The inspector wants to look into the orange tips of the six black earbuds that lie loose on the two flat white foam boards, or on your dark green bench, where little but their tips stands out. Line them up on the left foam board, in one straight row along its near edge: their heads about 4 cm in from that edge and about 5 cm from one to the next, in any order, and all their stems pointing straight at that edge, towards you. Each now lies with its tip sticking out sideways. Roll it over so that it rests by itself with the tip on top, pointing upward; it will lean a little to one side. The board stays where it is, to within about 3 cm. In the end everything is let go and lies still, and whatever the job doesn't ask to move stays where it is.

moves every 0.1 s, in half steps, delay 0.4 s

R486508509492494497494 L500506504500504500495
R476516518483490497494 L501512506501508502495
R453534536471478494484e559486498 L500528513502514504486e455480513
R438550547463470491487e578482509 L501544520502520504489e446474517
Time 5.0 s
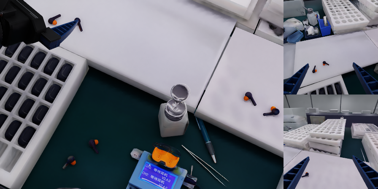C571 R601656288519522596598498481101e541656180 L460665352555558560575497434101e410655257

R422574555455462489477 L496568520501524506480
R414582561451458490483 L499574521502526504485
R412588567452454492475 L501576524501528502479
R415588568454450493483 L500578527501528502486
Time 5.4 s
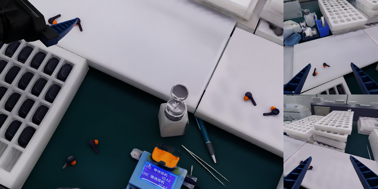C571 R592664294507541591600493495084e549655184 L460670355560558555568500427087e406653260

R426582558461456497480 L501570524503522501483
R437572553466462499487e542456606 L501564521503518501489
R452558539476472501488e532460580 L502550514502514499490
R473542526486480498494 L503536512500510500495
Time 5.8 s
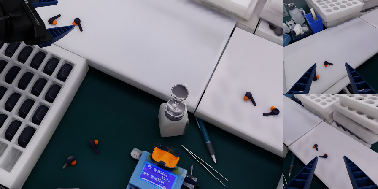C571 R575684305484570569595492531053e562650198 L459686360568559543551504414060e404650266

R488522512493490499500 L503516505
R495504507 L502502504
hold
hold
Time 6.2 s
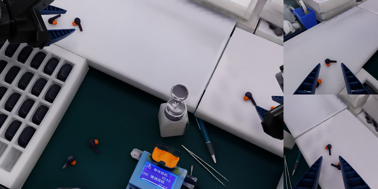C571 R565697313471581550586499551036e569644214 L459697363572559536542505409046e406648272

hold
R495514504500498500486 L510508502
R494526510500498500485 L516518506
R492532511500500500486 L521526507
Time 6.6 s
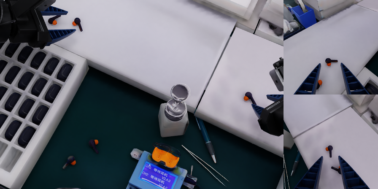C571 R564697314471582549586499552036e569643217 L459698363572559536541505409046e407648274

R493534512500500500492 L521528507
R495528509 L516522506
R496518506e503494507 L511516504
R500506504500500500484e507494501 L505508502500500500475
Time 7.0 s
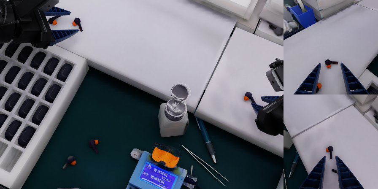C571 R563701315470582549585499552020e568643219 L462700364572559536541505409046e408648275

R502504499497500499484 L502504499500500500475
R501504497497500499495 L500502500500500500486
R500504496 L500502500500500500492
R502502495 L500498500500500500492
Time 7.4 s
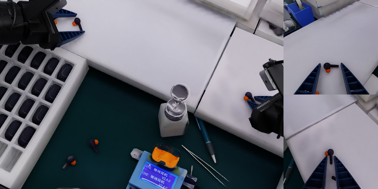C571 R562705317470581550585499553005e567643220 L464704365572559536541505409035e411648277

R503498496 L500496500500500500492
R501500497
R502500499
hold
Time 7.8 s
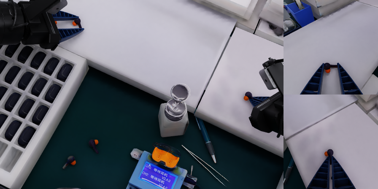C571 R562705317470582549585500553004e567643221 L464704365572559536541505409030e411648277

hold
R500488500 L499490498
R500476500 L499478498
R495454518502504499497 L496464500504502513490
R492436535502506499497 L492458497508504525490
R475438559502510499497 L495466494514510542490
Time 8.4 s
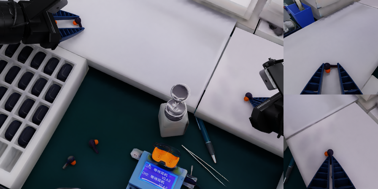C571 R562704317470582548585500553004e568642221 L464702365573559536541505409030e410648277

R464454573502514499497 L490482489516514557490
R448468576501516502497e478478560 L491488486515522568490
R444476578500518500497e471476560 L491492486512526576490
R436486571501518497497 L494490492508530576490
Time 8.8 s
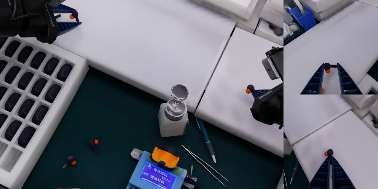C571 R561695322474583549588500547004e567640225 L463695365562569537537516409029e407646277

R428490563502518499497 L496492491502532574490e527442580
R424502550501518502497 L492496493496532575490e532408600
R422506542501518502497 L488498494491532578490
R427518528501516502497 L487502495488530568490
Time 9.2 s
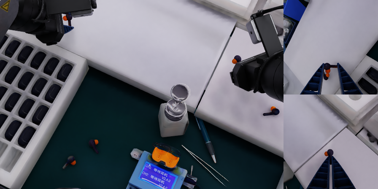C571 R551691337481583552594500534004e561637236 L459695361525590535506535406029e408639285

R430524520503512501497e468496517 L484506499486528562490e598406566
R449542509500508500497e482498509 L487518502489518545490
R466552503501504497497 L498526505493512528490
R485542501 L499530498495506513490
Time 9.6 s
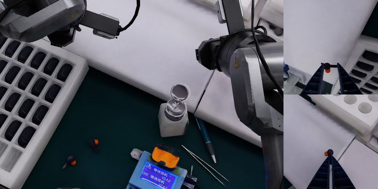C571 R536693345488583555598501520004e551637242 L458696358484595528470522407029e418624301

R490530498 L501524502e520490504
R500518500e512490506 L502516504e512482507
R497512499e516488506 L498506505
R505502502501498497514 L497502504502498499516
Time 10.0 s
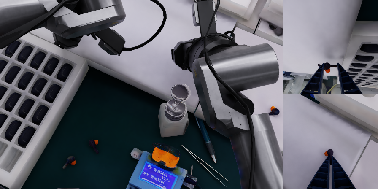C571 R528702346491582556599501515004e547637244 L455701358465591523458507409029e431616307

R501498502500500500513 L500500500500500500516
R501498502500500500509 L502500499500500500512
hold
hold
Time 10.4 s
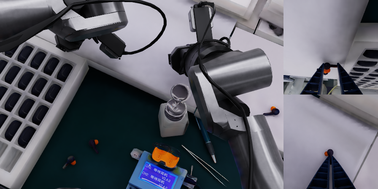C571 R528705346491582556599501516006e548636245 L455703358464590524458508409033e433615308

hold
hold
hold
hold
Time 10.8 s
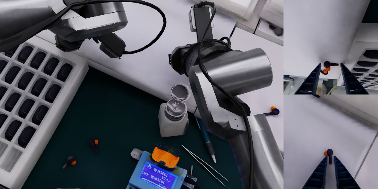C571 R528704346491583556599501516015e548636245 L456703358464590524458508409045e433615308

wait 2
L500488500
L500476500
L484458508
L471446514e466446516
L445452524e455442513
L430462534
L409476533
L403482533
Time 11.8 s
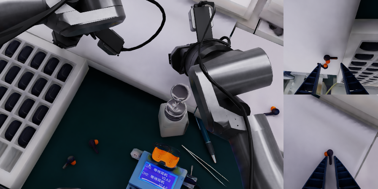C571 R528704346491582556599501516015e548636245 L453696358465591523459507409045e429611309

L395488535
L399492535e452474492
L408496531e463478493
L419496530
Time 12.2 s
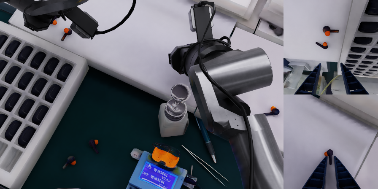C571 R528704346491582556599501516015e548636245 L436690366465590524458508410045e419603310

L443504521
L457510512
L479508503
L489502501
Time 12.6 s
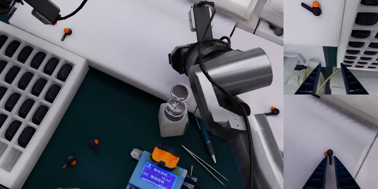C571 R528704346491582556599501516015e548636245 L419689373465590524458508410045e411599308

hold
hold
hold
hold
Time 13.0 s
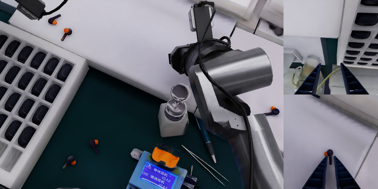C571 R528704346491582556599501516015e548636245 L414690374465590524458508409045e408599308

R500488500 L517498494501498493500
R500476500 L537496489504498485500
R506442495498494492500 L572496483505496473500
R515414486497488484500 L593500477505492464500
R527418478496476473500e552464506 L616502473505490455500
R536438469492468466500e554460505 L624504467505488451500
R552456460488462457506 L628506465503490450500
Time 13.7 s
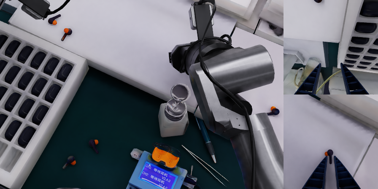C571 R529700345492584554599499517015e551634245 L421689372474593525462514409045e406598307

R552464455486456453506 L628508465501490451500
R552474451482454453506 L628508465498488450500e489536490
R552482451479456457500 L628510465495490449500e492548488
R553490452477454458505e538444506 L629514464494490450500
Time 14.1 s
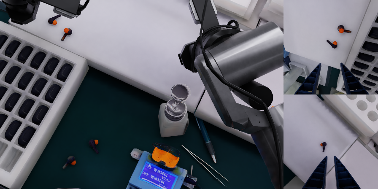C571 R536686338501588548590478539018e559628246 L447690366505596528477528407045e402599305

R554496452476454458500e538440506 L629514464492490451500
R560500453474452459505 L630514462489492450500
R556508451471452463500 L628514463487492451500
R555520449467454465505 L627516463485494450500
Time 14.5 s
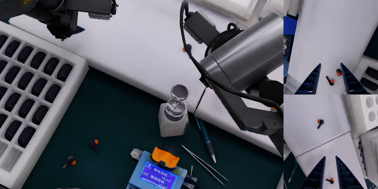C571 R547683327515592537561463570025e566621246 L474692360537588528497531405045e401606303

R554528450466454465500e510464506 L629518464485494450500e547594473
R547536455467460474500e507466510 L610520471484494457500e552594466
R549536463473466475500 L597518471484496461500
R534544473479476484500 L568514485487496473500
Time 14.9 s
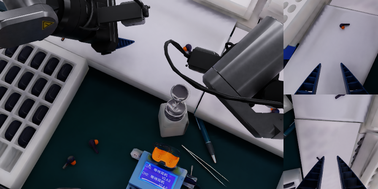C571 R559685317529592525520468593031e571613247 L502694352567571524512521403045e407619300

R522552481486484489500 L547514486491496482500
R508534489493494495500e493496508 L522506496496498491500
R502514490e497486508 L507504497
R502496504
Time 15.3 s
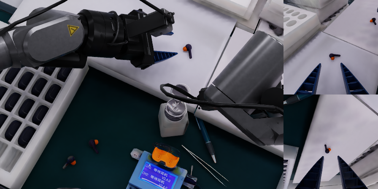C571 R567692310540591515492487599032e572609248 L522697347583553519518508402045e416633295

hold
hold
hold
hold
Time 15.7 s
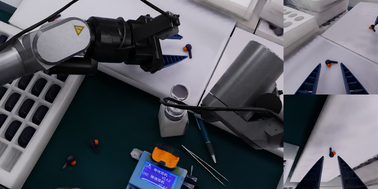C571 R569697308541590513489491599032e571609249 L524698347584550519519506402045e420637293

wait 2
R503512501500498500489 L507510501
R508524503500496500489 L512520503
R512536501500498500488 L520524504
R511540499498500501493e490504507 L521524507
R508530498e491496509 L518516505
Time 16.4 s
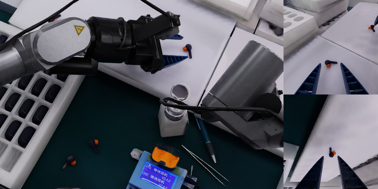C571 R568697309541590514488490599028e570610249 L525699347584550519519506402045e422638293

R510514502 L512508503
R504506503502500499483 L505504502500500500476
R500504500500500500484 L501504502500500500476
R501502497500500500495 L499502503501500502486
